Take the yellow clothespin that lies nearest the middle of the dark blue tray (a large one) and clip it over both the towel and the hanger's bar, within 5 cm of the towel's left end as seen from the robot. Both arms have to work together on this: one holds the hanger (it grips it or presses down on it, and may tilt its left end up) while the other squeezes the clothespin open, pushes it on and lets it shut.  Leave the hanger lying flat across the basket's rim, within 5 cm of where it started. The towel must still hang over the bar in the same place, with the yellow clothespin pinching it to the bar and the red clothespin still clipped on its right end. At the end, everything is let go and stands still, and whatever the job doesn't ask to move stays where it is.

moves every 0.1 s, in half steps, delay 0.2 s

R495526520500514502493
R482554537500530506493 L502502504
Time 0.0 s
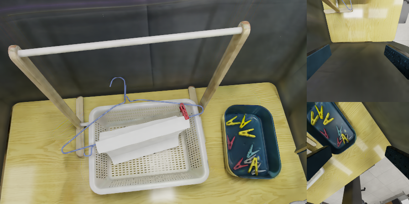C568 R607645271501600492578494438094e570608242 L404598271501600501506501400094e402509203

R477574551500538506488 L502502504
R474584560500544506490
R472592566499548508484
R471598570501550508487
R471594568501550508485e530524504
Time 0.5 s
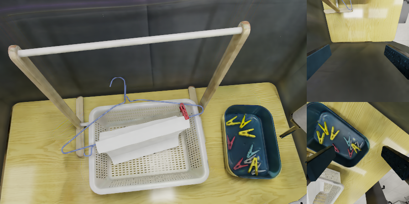C568 R603662285495600494553497415077e570610242 L404598271501600501506501400094e402508203

R474590564499548508489e540524507
R479578553500540506488
R481564543500532506492
R489532521500516504500
R494508502
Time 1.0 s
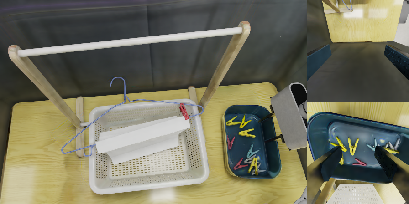C568 R597686303487599499511501401056e577613243 L404598271501600501506501400094e402509203

R494500498
R494500496
R494500496
R494500496
hold
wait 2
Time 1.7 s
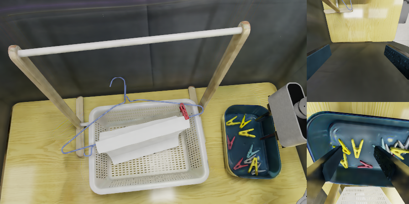C568 R596689304486599500507501400054e579614244 L404598271501600501506501400094e403509203

hold
R502528502500504500487 L512518501
R504558506500508500487 L522534503500496502500
R500556502498504500492 L530546508500494502490
R502540500 L536554508498496502490
R500528500e516524493 L540560509498494504489
R500522502e514522493 L542566509500494504492
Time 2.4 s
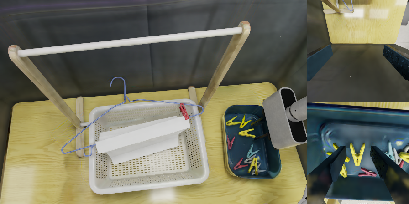C568 R596698305486599500504500400041e580616243 L408606273500600501509501400088e406510205

R502516500 L546570509500494504488e518524529
R500508500 L547572511498492504491e516530535
R500504500500500500484 L547574511498494504488
R500502500500500500484 L550580509498494504490
R500500500500500500487 L551580509500494504487
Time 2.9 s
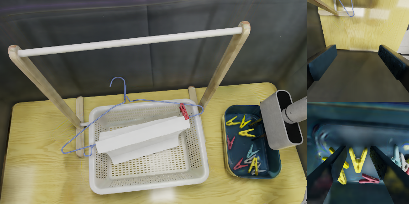C568 R596703305486599499504500400036e583619242 L420624275496600500516500401071e414517214

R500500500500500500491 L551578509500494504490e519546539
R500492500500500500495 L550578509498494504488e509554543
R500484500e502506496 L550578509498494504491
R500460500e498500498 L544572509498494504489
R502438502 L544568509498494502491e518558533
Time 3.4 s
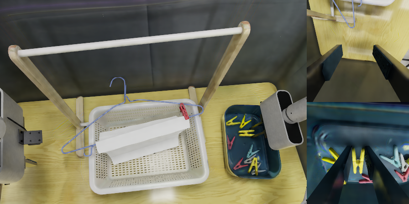C568 R596702305486599499504500400020e583619242 L434645279493600499523500403051e422529224

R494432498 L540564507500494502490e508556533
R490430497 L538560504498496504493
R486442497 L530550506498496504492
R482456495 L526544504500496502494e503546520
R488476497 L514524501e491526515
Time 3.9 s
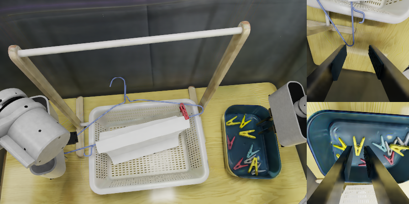C568 R595686305486599500503500400019e581616243 L445662281490599497528500404037e429543231

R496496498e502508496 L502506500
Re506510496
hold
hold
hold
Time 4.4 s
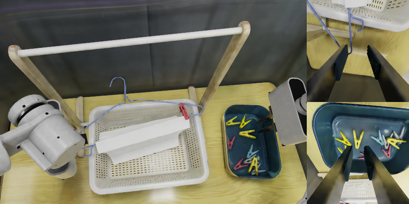C568 R593681304486599499504500400019e579615243 L448667281489599497529500404033e430549234

R508530501500506500511
R516560501500510500511
R520570497500510500516
R520568497500510500512
R510554499500506500500
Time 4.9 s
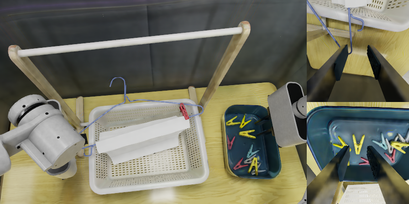C568 R595689304486599500499500400033e581618242 L448667281489599497529500404033e430549234

R502540500
R500530498
R502522500e512516493
R500516500e512514495
R500510500
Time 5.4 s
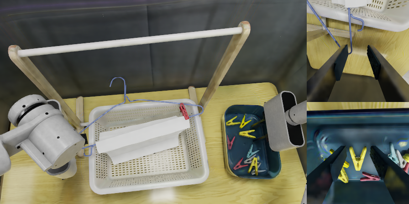C568 R597701304486599501496500400041e583622240 L448667282489599497529500404033e430549234

R500504500500500500483
R502500500500500500483
R502500500500500500492
hold
hold
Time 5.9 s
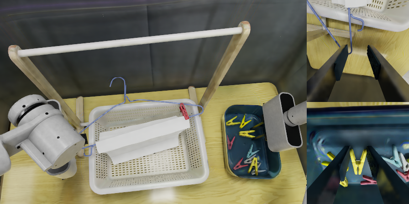C568 R597703304486599501495500400027e585624240 L448667282489599497529500404033e430549234

hold
R500500500500500500490
R500500500500500500490
R500500500500500500495
hold
hold
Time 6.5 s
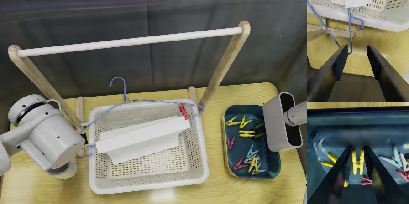C568 R597703304486599501495500400018e585624240 L448667282489599497529500404033e430549234

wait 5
R500492500
R500482500
R500460500
R500444500
R494434500
R490428497
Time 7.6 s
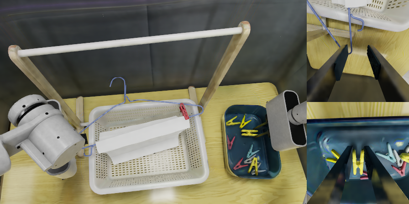C568 R598697304486599501495500400018e584623240 L448667282489599497529500404033e430549234

R486438497
R482450495
R488474497e496500498
R496494500e506506498
hold
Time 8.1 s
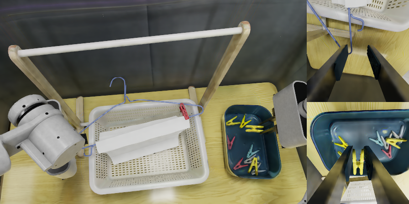C568 R594682303486599501495500400018e580618242 L448667282489599497529500404033e430549234

hold
hold
R485482487502482506500 L497516508
R472466474505466512500 L497534516
R460458467509456517500 L495540516498500500494
R452452463511450519500 L495540516498500500494e472554524
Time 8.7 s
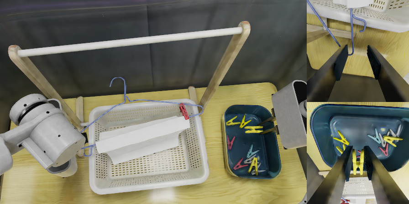C568 R592678301483599501505501400018e580619241 L448669283490599497529501404033e429551234

R438450462513446521500 L496542506500500500494e467548522
R430448461517442523500 L492538501
R416448460522438526500e493516488 L498526500500500500489
R408448462526436528500 L500514500500500500490
R398454465530434528500 L498506498500500500489e477516509
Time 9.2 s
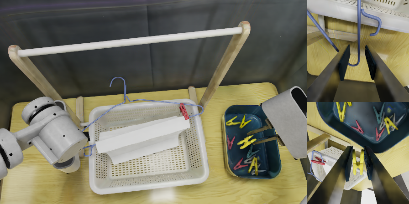C568 R576665291464593500552520417018e578622239 L447679286489599497529500404023e425562239

R388456467534432528500 L498500500500500500491e471516508
R380460470540434531500 L502500500498500500493
R373462474544436533500 L500500500500500500495
R369470477550436531500 L500498496508502503495
R367474479552440531500e482530465 L500494496514502505500e490470495
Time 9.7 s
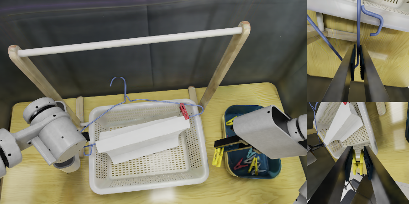C568 R546653283440580498578558476018e571626233 L446680286489599497529500404005e422564240

R369480483554444534500e492536463 L501492492519504509500e492462493
R371488488560446534500 L501492490523506510500
R376494494562452532500 L503488492527508510500
R380498496562456532500 L505488488527508512504
R390504501560462530500e513528479 L505486490529508512500e537466478
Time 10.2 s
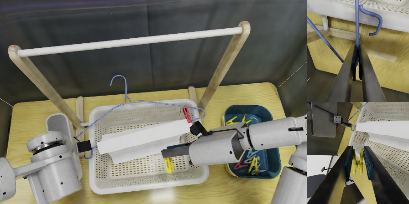C568 R510647279419559497549570552018e566632224 L447679283483598514527518405003e423555237

R400508501558468530500e523526487 L505484492531508510500e521480487
R412512504558472528500 L507486492531510510500
R421514509556476526500 L505488490529510510500
R431516510552480525500 L505492490525510510500e495528514
R441518510547484523500e517498513 L507490492526510508500e491538517
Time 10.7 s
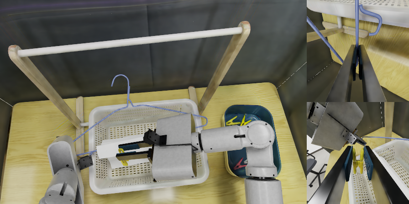C568 R482649279407536495508533594018e566637218 L446675281475587542519547414003e433548232

R453516511531492518494e517496517 L505494490522506505500
R463516510515496517494 L507496492518506505500
R482518507505498508492 L504498494510504503500e483534517
R496520500500500502494 L502500496e469530518
R500512500
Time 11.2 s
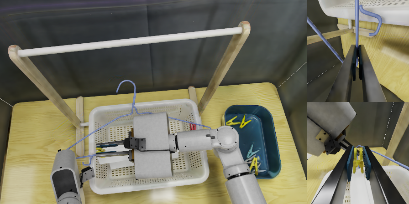C568 R469654281402521495495502600013e568636221 L447673279473575560510564424003e433555235

Re512502505
Re512502505
hold
hold
hold
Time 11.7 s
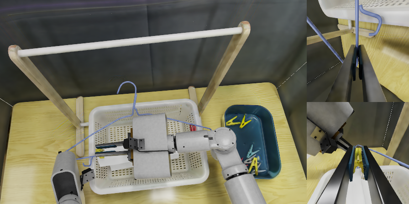C568 R469656281402520495495502600011e569636221 L447673279473575561509565424003e430558237

hold
hold
hold
hold
hold
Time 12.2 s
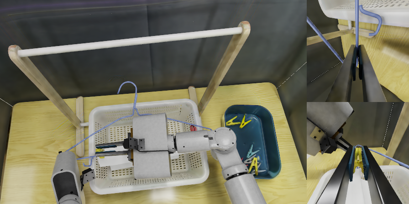C568 R469656281402520495495502600011e569636221 L448673279473575561509565424003e430558237

R508506503
R516514505
R512522503
R506528500
R504526500e515498509
R502522502e515498511
R502512502
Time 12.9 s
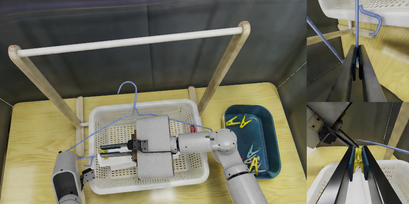C568 R471661282402520495495502600011e571636222 L448673279473575561509565424003e430558237

hold
hold
hold
R500500500500500500505
R500500500500500500505
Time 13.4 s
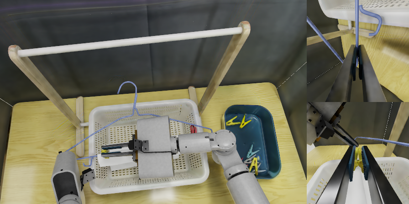C568 R471663282402519495495502600011e572636223 L448673279473575561509565424003e430558237

R500500502500500500517 Le471528514
R500500500500500500514 Le461538517
R502496500500500500517 L500504498
R502494500500500500511
R508478501e518506503 Le463540514
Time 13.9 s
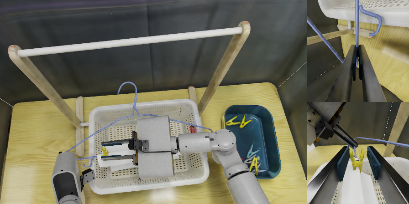C568 R471663282402520495495502600033e573636223 L448673279473575560509564424003e426562239

R514462501e522508501 Le455548517
R524452496 L496504502492496497500
R533446486 L496506504484496497500
R538452472 L496506506478494495500
R541456463 L493508508476494492500e447512507
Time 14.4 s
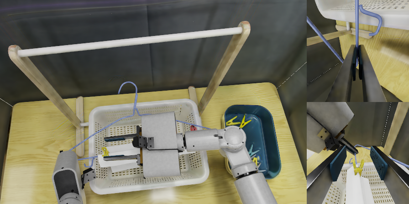C568 R475653282402519495495502600041e577639221 L448674279474578557510561422003e421565240

R535468452 L493508508474494492500e449512507
R529478448 L491510507470492492500
R521490449 L490512505468492492500
R515494455 L490514505469492490500
R510498465 L490516503469492490500e482514503
